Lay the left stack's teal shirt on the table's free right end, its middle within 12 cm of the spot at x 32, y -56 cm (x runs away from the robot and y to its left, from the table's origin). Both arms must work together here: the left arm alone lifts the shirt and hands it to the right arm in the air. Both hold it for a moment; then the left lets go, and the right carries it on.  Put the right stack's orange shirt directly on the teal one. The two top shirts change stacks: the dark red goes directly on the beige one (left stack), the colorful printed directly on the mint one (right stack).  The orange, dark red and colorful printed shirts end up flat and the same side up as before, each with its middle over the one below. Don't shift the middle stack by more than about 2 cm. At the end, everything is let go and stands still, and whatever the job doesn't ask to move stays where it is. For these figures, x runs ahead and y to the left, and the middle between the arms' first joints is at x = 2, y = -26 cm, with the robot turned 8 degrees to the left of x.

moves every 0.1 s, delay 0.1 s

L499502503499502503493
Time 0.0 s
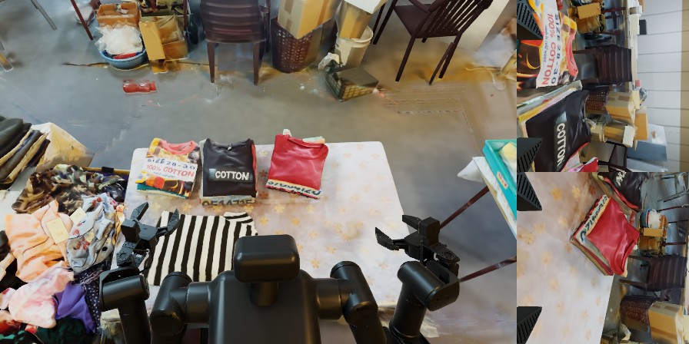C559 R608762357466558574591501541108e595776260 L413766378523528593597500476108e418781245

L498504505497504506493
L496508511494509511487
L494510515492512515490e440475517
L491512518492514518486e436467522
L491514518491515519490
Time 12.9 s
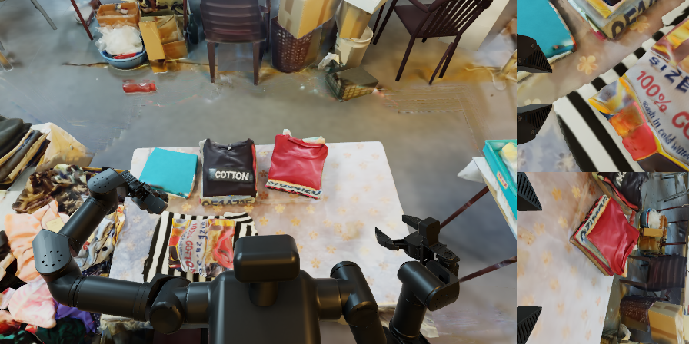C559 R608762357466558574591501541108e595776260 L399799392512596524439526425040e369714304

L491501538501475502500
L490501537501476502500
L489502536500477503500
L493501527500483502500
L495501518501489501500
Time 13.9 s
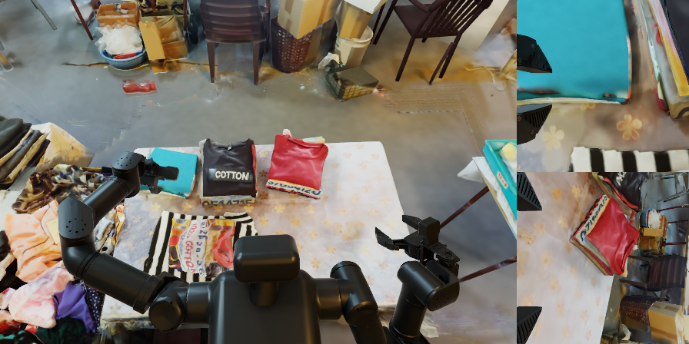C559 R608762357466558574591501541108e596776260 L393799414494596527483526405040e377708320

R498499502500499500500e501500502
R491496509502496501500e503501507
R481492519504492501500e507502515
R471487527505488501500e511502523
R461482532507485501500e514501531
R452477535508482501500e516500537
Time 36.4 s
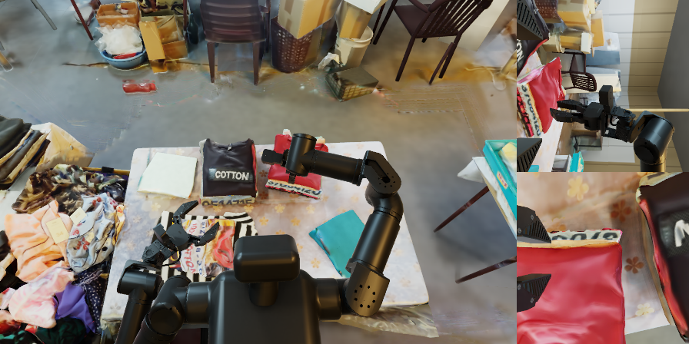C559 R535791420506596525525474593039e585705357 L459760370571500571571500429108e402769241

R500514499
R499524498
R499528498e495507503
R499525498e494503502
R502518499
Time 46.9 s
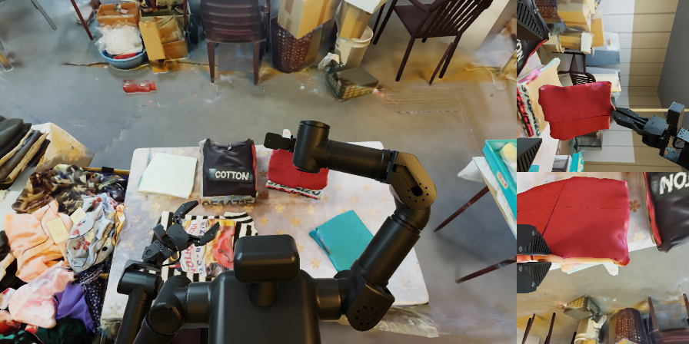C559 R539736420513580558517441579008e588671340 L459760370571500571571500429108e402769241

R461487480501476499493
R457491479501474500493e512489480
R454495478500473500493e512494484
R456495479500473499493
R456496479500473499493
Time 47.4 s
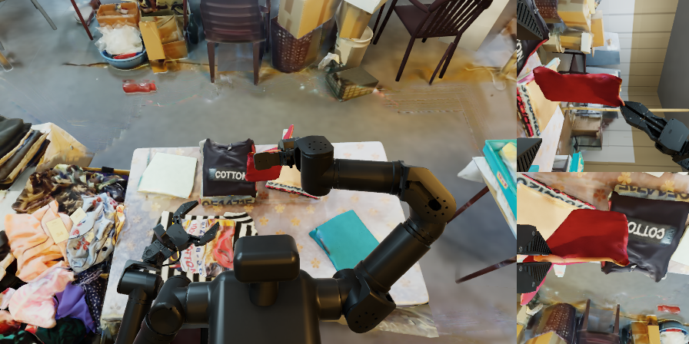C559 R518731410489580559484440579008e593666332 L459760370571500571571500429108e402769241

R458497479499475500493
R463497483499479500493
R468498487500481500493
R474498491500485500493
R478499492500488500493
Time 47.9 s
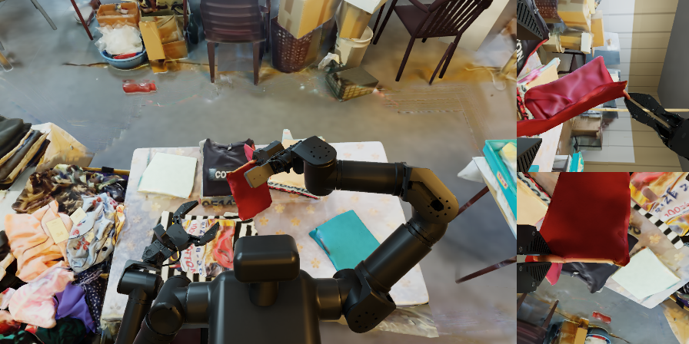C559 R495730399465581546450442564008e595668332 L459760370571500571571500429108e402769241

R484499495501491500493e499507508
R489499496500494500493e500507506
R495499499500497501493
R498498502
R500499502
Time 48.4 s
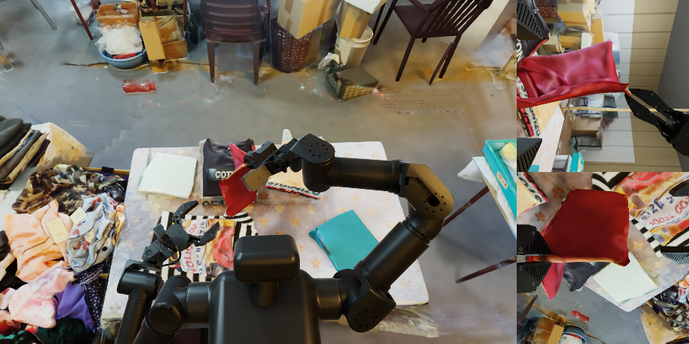C559 R489730397459581541442442558008e595670335 L459760370571500571571500429108e402769241

hold
R501498501
R501498501
hold
hold
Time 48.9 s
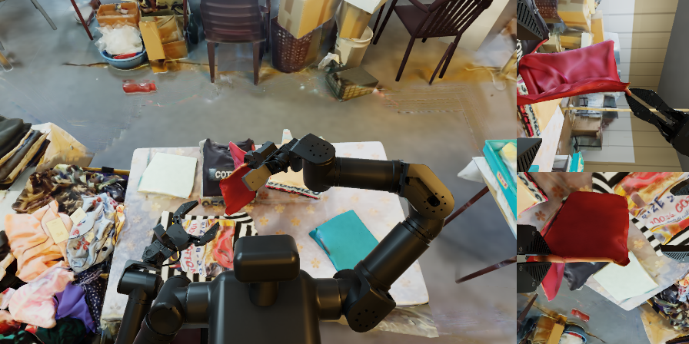C559 R489730397459581542443442557008e595670335 L459760370571500571571500429108e402769241

hold
hold
hold
hold
hold
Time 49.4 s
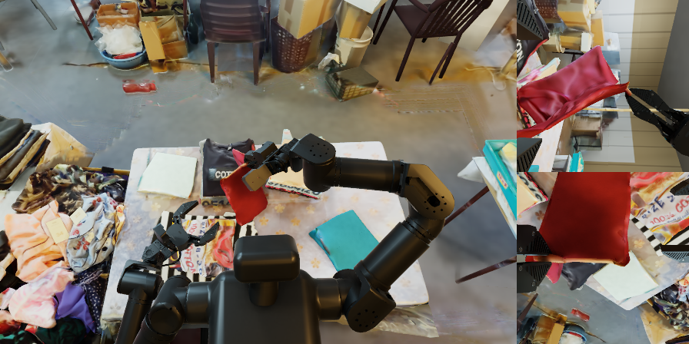C559 R489729397459581542443441557007e595670334 L459760370571500571571500429108e402769241

hold
hold
hold
hold
hold
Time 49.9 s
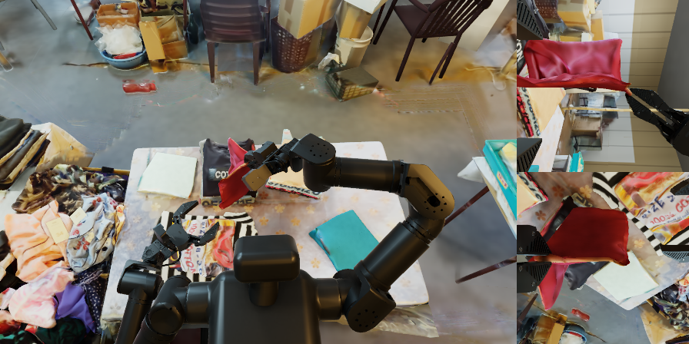C559 R489729397459581542443441557007e595670334 L459760370571500571571500429108e402769241

hold
hold
hold
hold
hold
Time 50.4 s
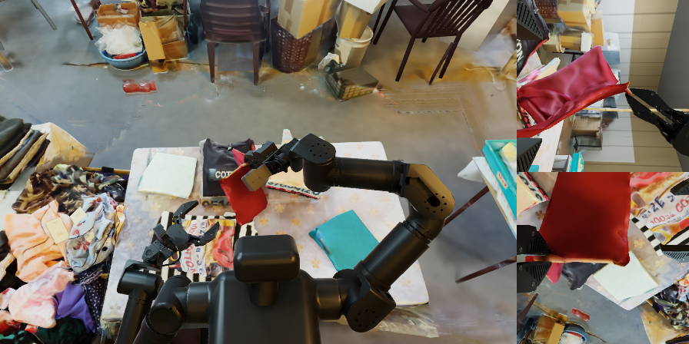C559 R489729397459581542443441557007e595670334 L459760370571500571571500429108e402769241

hold
hold
hold
hold
hold
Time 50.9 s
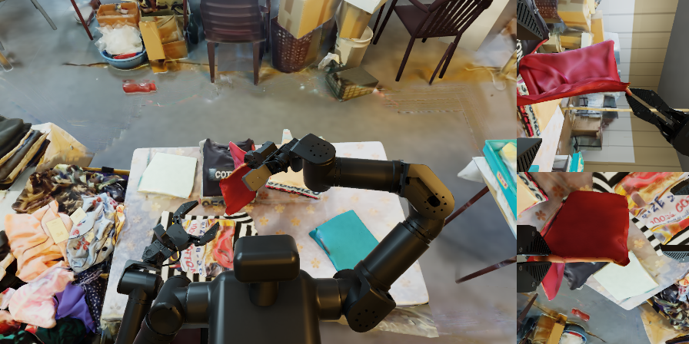C559 R489729397459581542443441557007e595670334 L459760370571500571571500429108e402769241

hold
hold
hold
hold
hold
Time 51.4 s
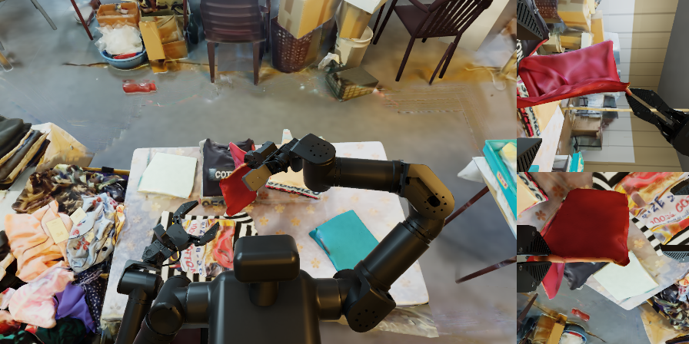C559 R489729397459581542443441557007e595670334 L459760370571500571571500429108e402769241

hold
hold
hold
hold
hold
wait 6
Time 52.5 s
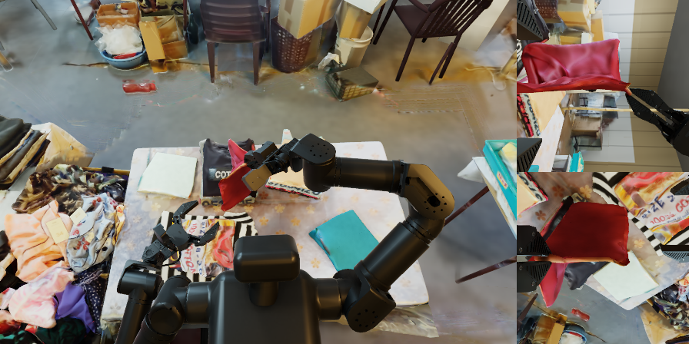C559 R489729397459581542443441557006e595670334 L459760370571500571571500429108e402769241

hold
hold
hold
hold
hold
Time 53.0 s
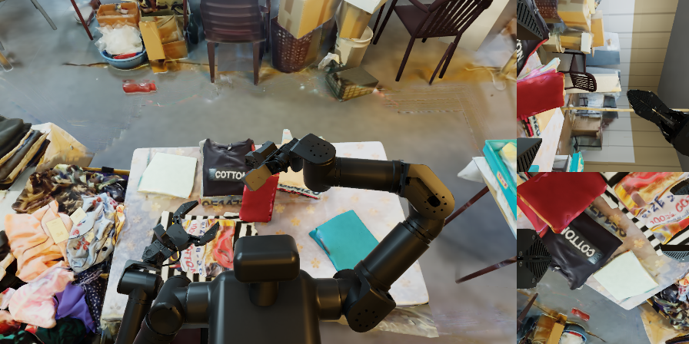C559 R489729397459581542443441557000e595670334 L459760370571500571571500429108e402769241

hold
hold
hold
hold
R505508501501499501514
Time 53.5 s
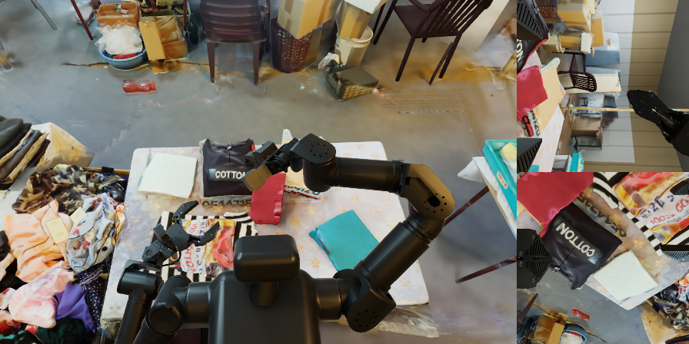C559 R489729397459581542443441557000e596671334 L459760370571500571571500429108e402769241

R510515501502498502510
R523532500503497504519
R531542500506495507512
R538552498505494508518
R540555497505494507513
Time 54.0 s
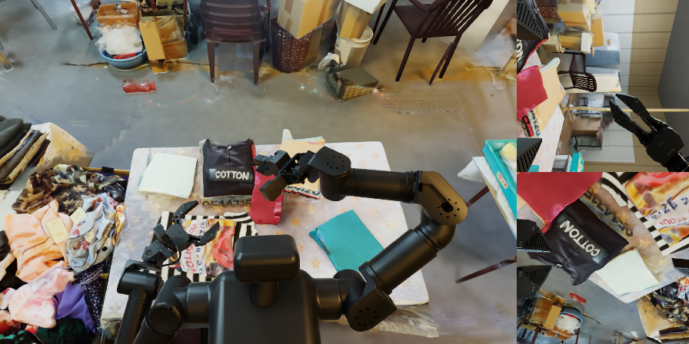C559 R498740399449573547444431546019e609682330 L459760370571500571571500429108e402769241

R540556498505494508519
R539557498505494508513e537561467
R541557499504495508519
R541557500504496508513
R538556502505496508515
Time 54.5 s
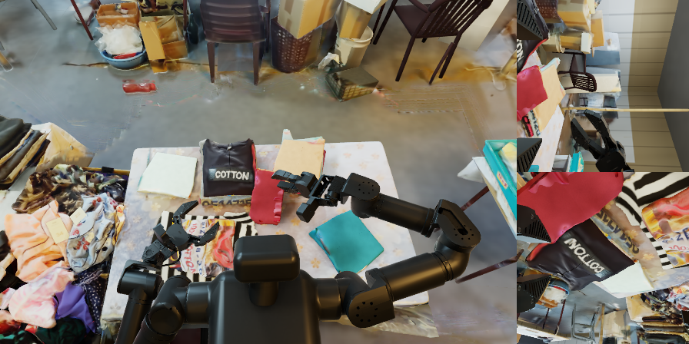C559 R516764399434557548450418528044e627708317 L459760370571500571571500429108e402769241

R535556502506495508510
R529555502506495507506
R523556502506495505500
R511555502507494504500
R505555503508495504500
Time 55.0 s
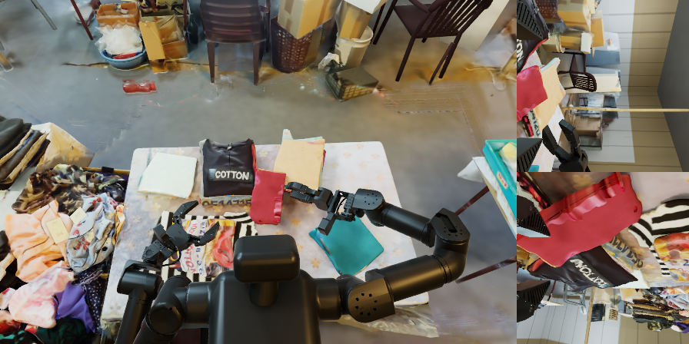C559 R529788401421538548461408510055e627717317 L459760370571500571571500429108e402769241

R500553502508495504500
R498552500507494503500
R498540500505496502500e481524524
R498528500503497501500e488520513
R499514500
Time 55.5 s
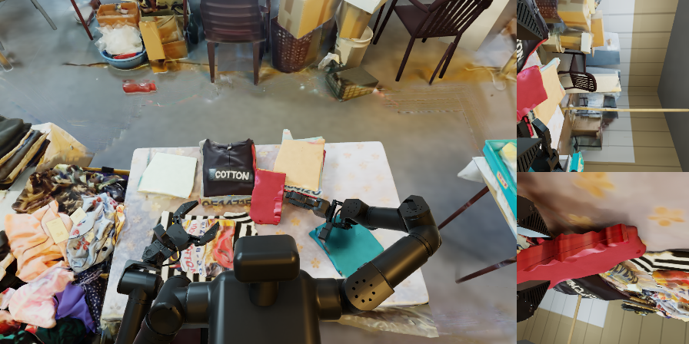C559 R529807403415526546468406494055e618723333 L459760370571500571571500429108e402769241

R499506500
hold
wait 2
R494501501
R489501502
R482501502
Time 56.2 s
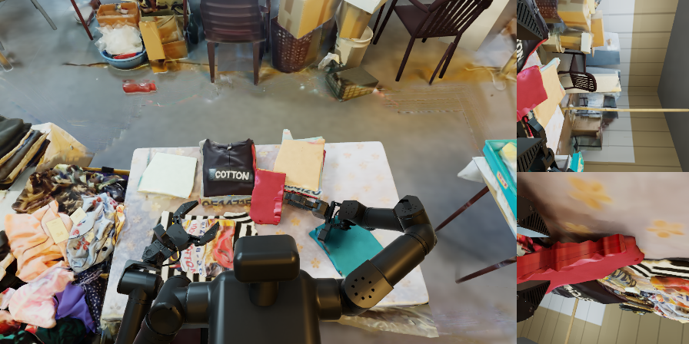C559 R527811403415525545468406492055e616726335 L459760370571500571571500429108e402769241

R477500502
R474500501
R474500501
R479499500500500501488
R485497500501500502488
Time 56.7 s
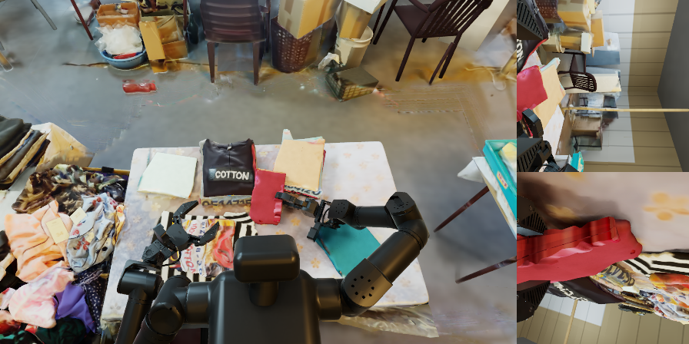C559 R517811405415525546468406492054e612728339 L459760370571500571571500429108e402769241

R493496500501499503478
R496494499501499504484
R500494501501499504474
R500493500502499504481
R500494501502499504471
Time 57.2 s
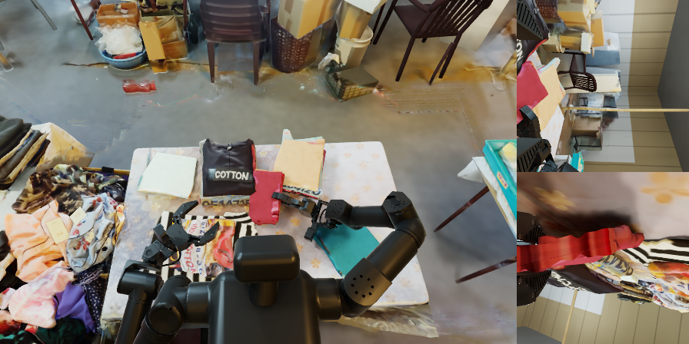C559 R514808404413519545474404489025e610729340 L459760370571500571571500429108e402769241

R499493500502499505479
R499495500502500504486
R499496500501500502486
R499498500500499501486
R499497500
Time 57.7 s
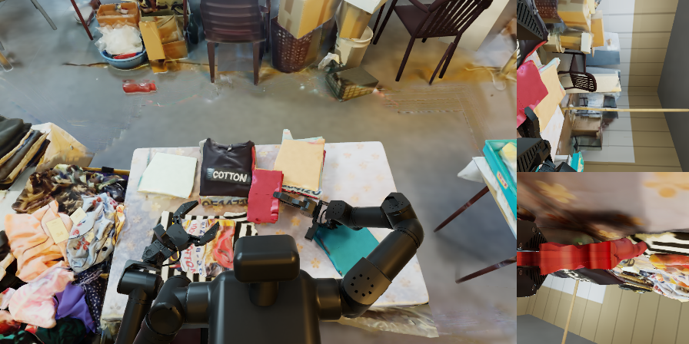C559 R514806404411513544480403487015e610730341 L459760370571500571571500429108e402769241

R500498502
R499498501
R499498501
R499498501
R499498501
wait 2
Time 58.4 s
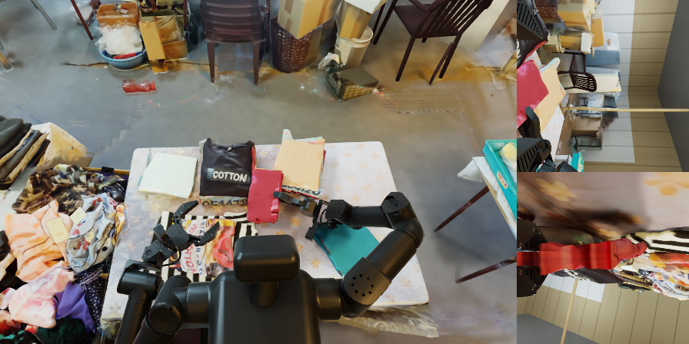C559 R514806404411512544480403487015e610730341 L459760370571500571571500429108e402769241

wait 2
R500493498499499501490 L501500500503501501500
R501487497498498502490 L501500501505501503500
R502474495497497503490 L501500503509502507495
R503465492495496504490 L502499503513503510495
R500459492495494505490 L502499504515503511493
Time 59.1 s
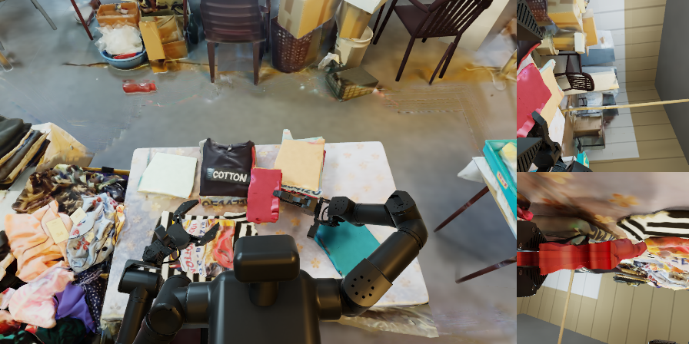C559 R513798402409511539484402490015e612727340 L459760370572499569569513429107e402771243

R497459494495493505490 L502499505516503512495
R491461495496490505490 L503499505516503512494
R487462495497488504490 L503499505516503512500
R481465497498485503490 L502500505516503512495
R477467498498484502490 L502499505517503512500
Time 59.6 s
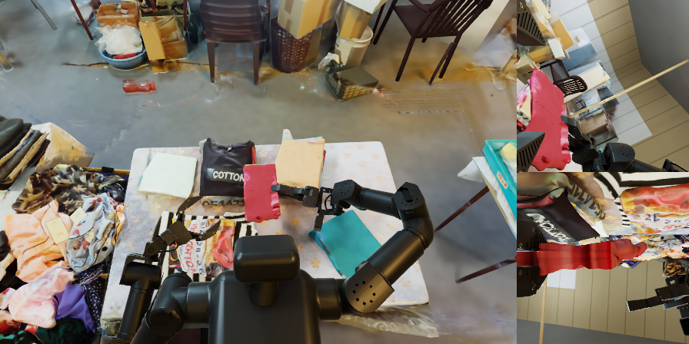C559 R510781398403506524493400496015e613719340 L460759372576496565560544433099e401775249

R474470499499483502490 L502499505517503512495
R473470498499483502490 L502499505516503512500
R473473498499483501490e462497525 L502500505516503512495
R475474498499484502490e460499523 L502499505516503512500
R481481500499489502490 L501499505516503512495
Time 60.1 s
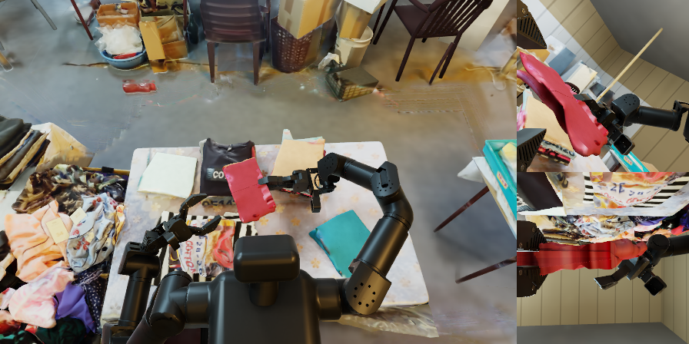C559 R496763395401501490499400499015e595714353 L462759374581494559542576451092e399778260

R486490500499493500490 L501498505517503513500
R495497501500497500490 L501499506517503513494
L502498506516503512500
R501502500 L501498506516503512495
L501498505517503512500
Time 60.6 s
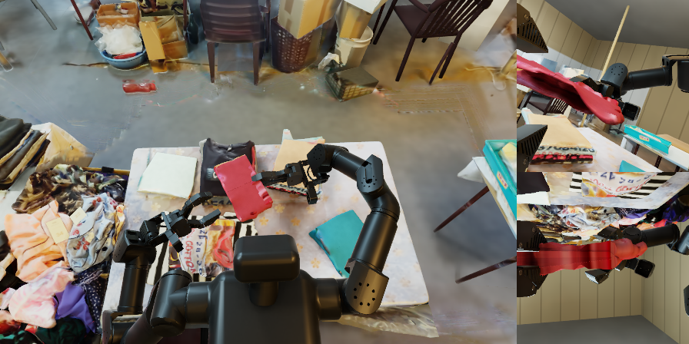C559 R491758394402500481500400500015e586714358 L463759376585497553520595474085e397780271

L501498505516503511500
L501497505515503511500
L501497504511502508500
L500497503508501505500
L499499502504500503500
